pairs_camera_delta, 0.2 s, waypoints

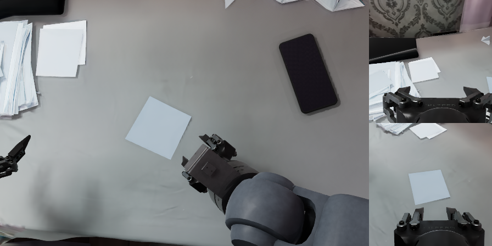R 17 48 818, -28 -22 93, 63 -78 0, 45. L -333 8 827, 38 -65 66, 92 28 -26, 103. Camera 852, -24 -21 -95

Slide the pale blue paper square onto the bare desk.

R: position x=-29 y=-3 z=+16 rotation rx=-1.5 ry=+0.6 rz=-4.0 grip=-9
